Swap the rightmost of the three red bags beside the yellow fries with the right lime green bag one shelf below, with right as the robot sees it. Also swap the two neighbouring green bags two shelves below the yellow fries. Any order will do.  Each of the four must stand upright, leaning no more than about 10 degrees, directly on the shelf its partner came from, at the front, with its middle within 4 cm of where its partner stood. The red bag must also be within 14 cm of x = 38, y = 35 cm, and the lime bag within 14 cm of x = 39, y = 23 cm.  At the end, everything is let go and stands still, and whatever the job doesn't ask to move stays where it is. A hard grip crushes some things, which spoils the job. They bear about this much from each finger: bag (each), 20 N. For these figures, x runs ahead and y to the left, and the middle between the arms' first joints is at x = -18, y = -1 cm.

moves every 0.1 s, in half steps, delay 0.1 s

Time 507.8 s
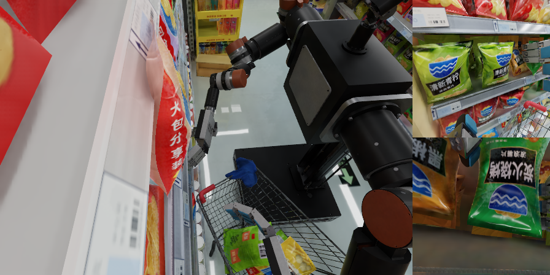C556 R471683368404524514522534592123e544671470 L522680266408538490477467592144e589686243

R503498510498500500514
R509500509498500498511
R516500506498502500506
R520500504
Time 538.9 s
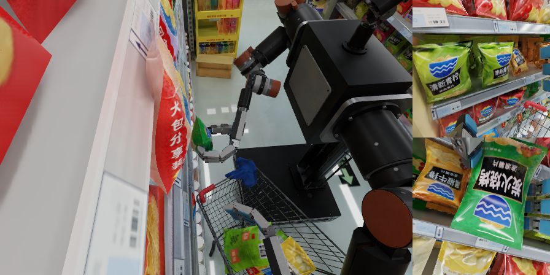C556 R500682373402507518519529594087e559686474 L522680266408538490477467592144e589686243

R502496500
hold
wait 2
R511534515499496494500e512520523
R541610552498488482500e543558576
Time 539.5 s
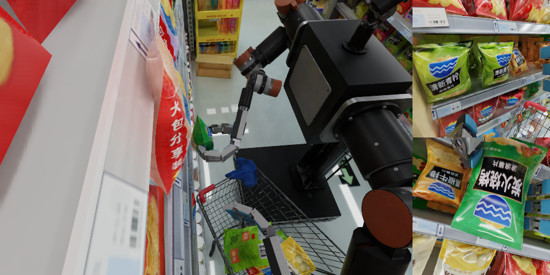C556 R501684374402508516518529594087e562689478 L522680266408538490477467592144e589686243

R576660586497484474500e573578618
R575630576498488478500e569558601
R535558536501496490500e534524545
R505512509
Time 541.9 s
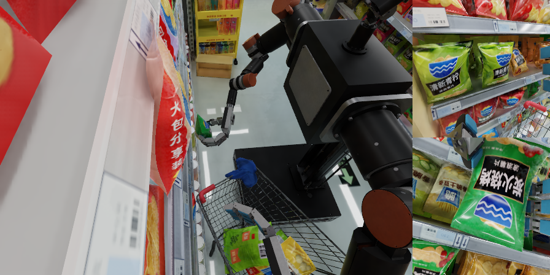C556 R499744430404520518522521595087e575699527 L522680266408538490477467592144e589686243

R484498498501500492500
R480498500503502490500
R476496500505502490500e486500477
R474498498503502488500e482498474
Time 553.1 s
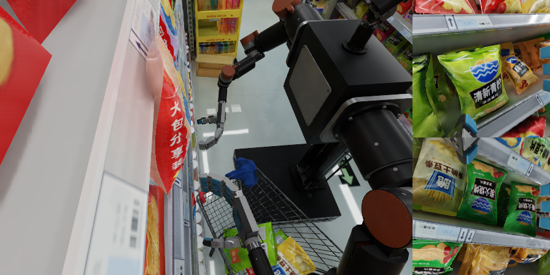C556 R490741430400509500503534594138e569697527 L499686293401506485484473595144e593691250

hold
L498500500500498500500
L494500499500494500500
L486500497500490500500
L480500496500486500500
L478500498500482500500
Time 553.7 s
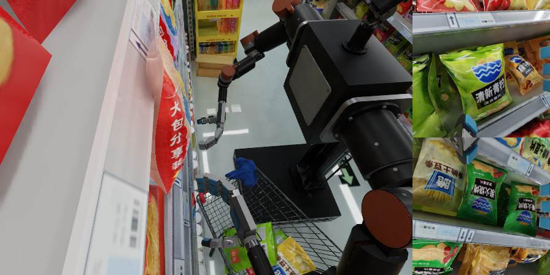C556 R490741430400509500503534594138e569697527 L496686292403506478477473594144e594692252

L476500498500482500500
L476500496500482500500
L476500498500482500500
L476500498500482500500
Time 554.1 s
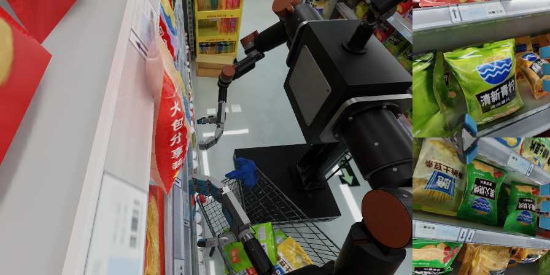C556 R490741430400509500503534594138e569697527 L491686292407506465464473590144e594694256

L478500496500484500500
L478500494500488500500
L478498494500492500500
L488498497
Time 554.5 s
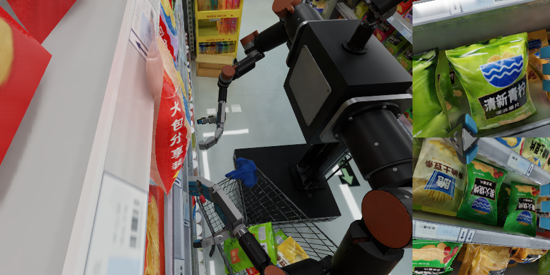C556 R490741430400509500503534594138e569697527 L486686290410506456456473586144e593694259

L490500495500498500500
L485500492500496500500
L486498495
L490500495
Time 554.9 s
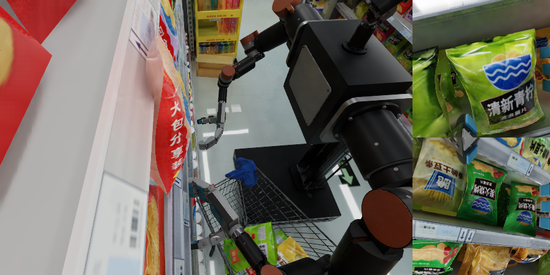C556 R490741430400509500503534594138e569697527 L484686289411506455455473585144e591694259

L488500495
L488500495
L492498495
L492498497500498500494
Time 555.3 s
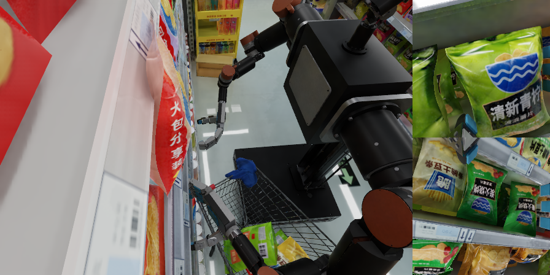C556 R490741430400509500503534594138e569697527 L482686288411506455455473585144e589693259

L490500497500498500494
L490500495
L494500495
L496500498500498500492
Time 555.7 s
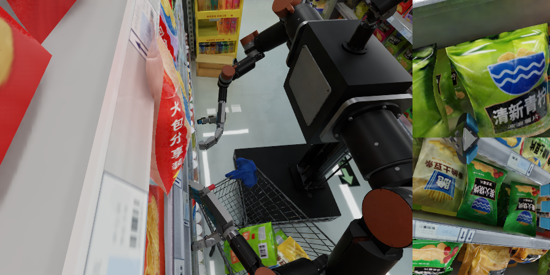C556 R490741430400509500503534594138e569697527 L480686287411506454454473585136e588693259

L496500498500498500492
L496498500502498500484
L498498502500500500487
L500500502500500500490
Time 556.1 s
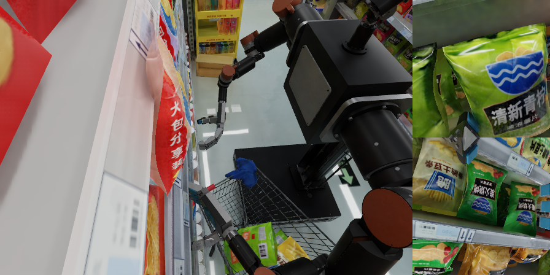C556 R490741430400509500503534594138e569697527 L480686288412507453453473584118e588693260

L500500500500500502494
L500500500500500502491
L500500502500500500492
L500496502500500500492
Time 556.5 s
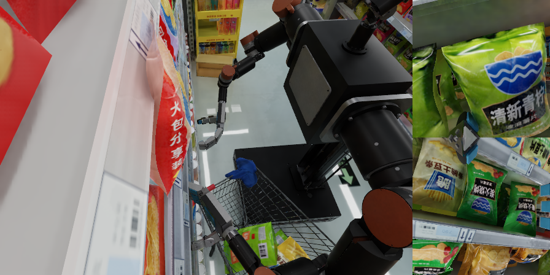C556 R490741430400509500503534594138e569697527 L480686288412506453453473584117e588693260

L500494502
L500490500
L500486500
L500488500
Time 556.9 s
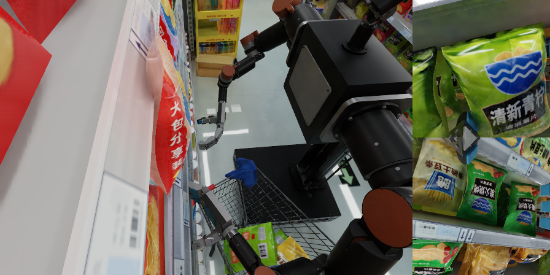C556 R490741430400509500503534594138e569697527 L480684288412506453453473584117e587692260

L500492500
L500496500
hold
hold
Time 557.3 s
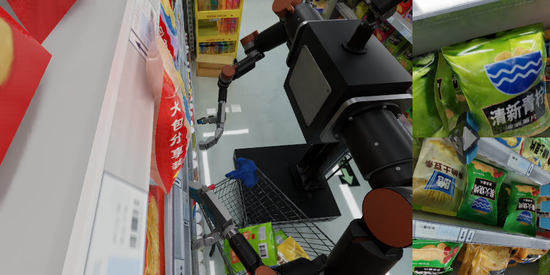C556 R490741430400509500503534594138e569697527 L480683288412506453454473584117e587692259

hold
L502498502
L503500506500502498490
L507500511500504496490
L510498517498506496490
L514498519499506494490
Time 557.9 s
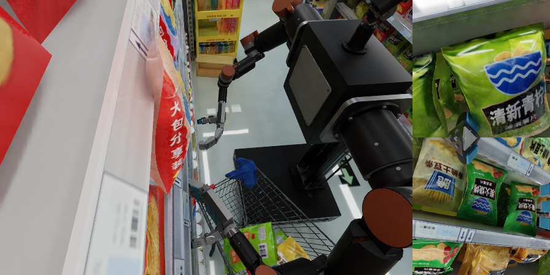C556 R490741430400509500503534594138e569697527 L481683290411508456455474586117e586691259

L514500519499506494490
L514500519498506496490
L514500519499506494490
L510498521500506496490
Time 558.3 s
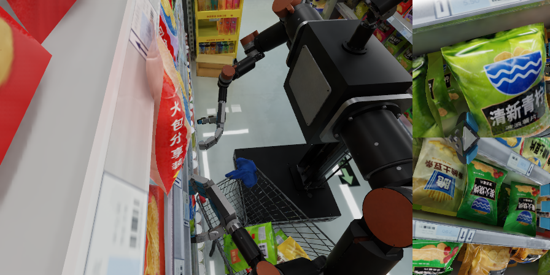C556 R490741430400509500503534594138e569697527 L484683294409512460458477588116e585691259

L506498523500504498490
L502500524
L499498526
L499498526
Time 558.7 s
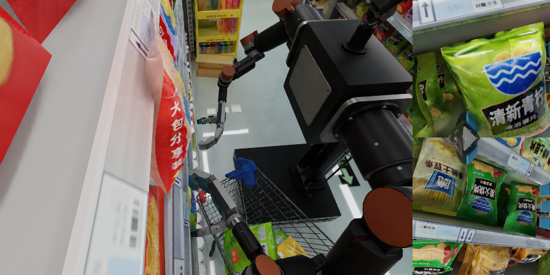C556 R490741430400509500503534594138e569697527 L485683299409513461459477588116e584691260

L498500526
L498500526
L498500524
L498500524
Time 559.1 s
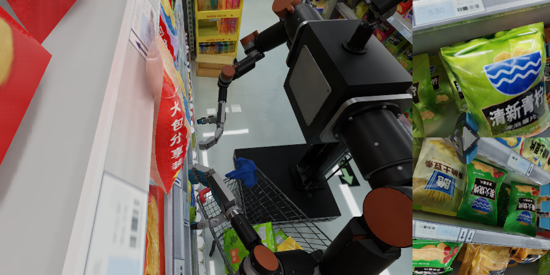C556 R490741430400509500503534594138e569697527 L484683304409513461459477588116e583691263

L499498526
L499498526e498498502
L498500526e498498502
L498500524
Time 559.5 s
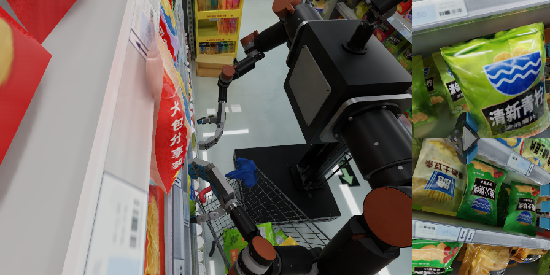C556 R490741430400509500503534594138e569697527 L484683309409513461459477588116e582691265

L498498526
L498500526
L499500526
L500498524
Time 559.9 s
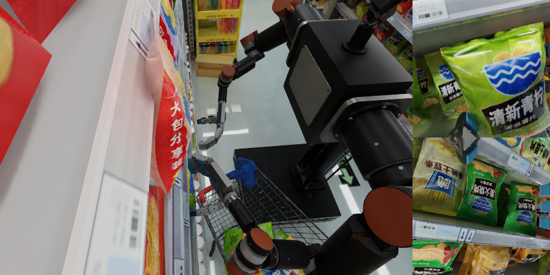C556 R490741430400509500503534594138e569697527 L483683315409513461459477588116e582691268

L498498524
L498500526
L499500526
L499498526e496496502
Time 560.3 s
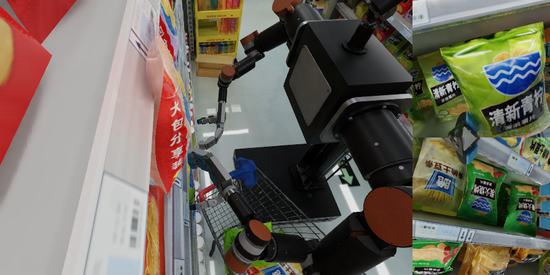C556 R490741430400509500503534594138e569697527 L483683320409513461459477588116e581691271

L498498526e494496499
L498500524
L498500524
L498500526
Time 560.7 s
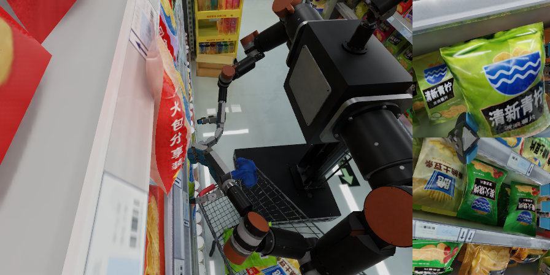C556 R490741430400509500503534594138e569697527 L482683325409513461459477588116e580691273

L499500526
L499498526
L498498526
L498498524e494496501
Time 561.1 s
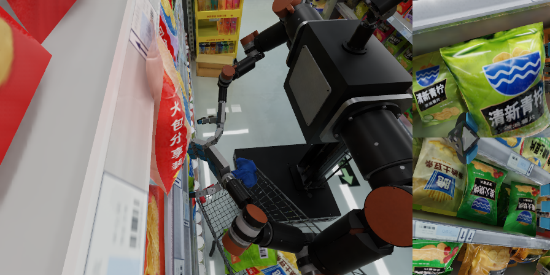C556 R490741430400509500503534594138e569697527 L482683330409513461459477588116e579691276

L500500524e494494499
L500500524
L498500526
L498498526
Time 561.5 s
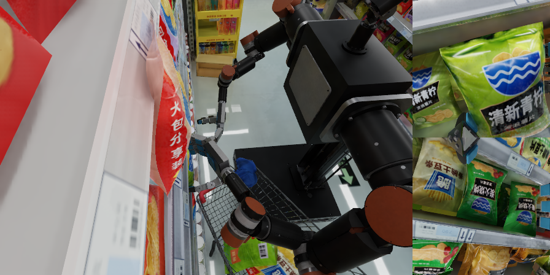C556 R490741430400509500503534594138e569697527 L481683335409513461459477588116e578690277

L498498524500498500490
L499500514
L497500514500494500490
L494500516500492500490
